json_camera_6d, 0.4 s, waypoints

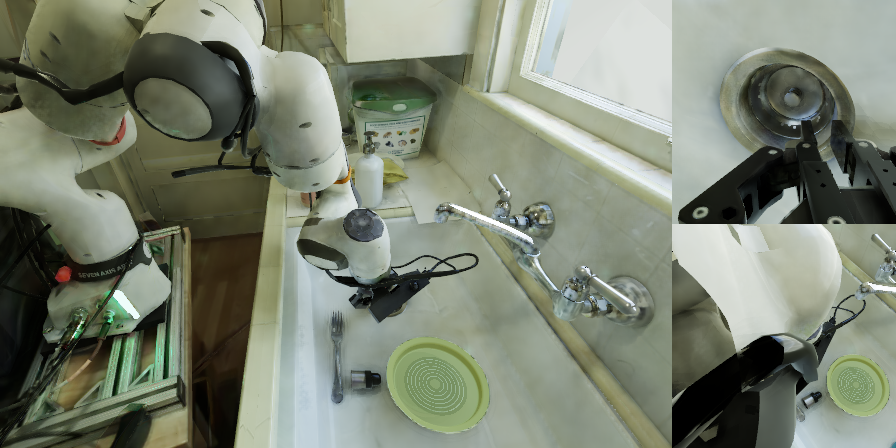R 101 194 867, 17 56 81, -80 56 -22, 19. Camera 509, -5 -81 -58
{"arm": {"position": [0.101, 0.194, 0.867], "rotation": [0.577, 0.611, -0.542, -0.800, 0.557, -0.223], "gripper": 0.019}}

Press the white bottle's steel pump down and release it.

{"arm": {"position": [0.096, 0.157, 0.852], "rotation": [0.516, 0.611, -0.601, -0.845, 0.480, -0.237], "gripper": 0.018}}
